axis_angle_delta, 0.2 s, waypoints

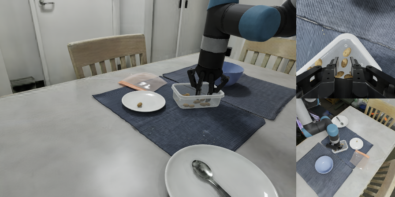R 559 -38 23, 0 1 -100, -94 -35 -1, 24. Camera 240 514 319, 65 -61 -46, -66 -75 5

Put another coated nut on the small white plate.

position: 0.0 0.0 0.4; rotation: 0.27 0.93 0.26 0.3
